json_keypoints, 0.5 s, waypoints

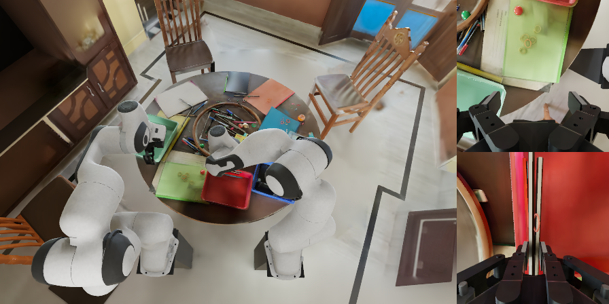R 373 21 102, -3 -1 -100, -97 22 3, 14. L 330 308 309, -1 -3 -100, -100 -2 1, 85. Camera -191 -30 1257, 50 1 -87, 2 -100 1
{"right": {"points": [377.4, 22.0, 222.3, 390.0, 17.4, 101.9, 356.7, 25.0, 102.9]}, "left": {"points": [331.3, 310.7, 429.3, 277.3, 306.9, 310.0, 382.2, 308.5, 308.6]}}

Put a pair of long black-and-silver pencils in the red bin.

{"right": {"points": [330.1, -1.0, 174.0, 340.0, -2.8, 54.0, 320.0, 1.1, 54.0]}}
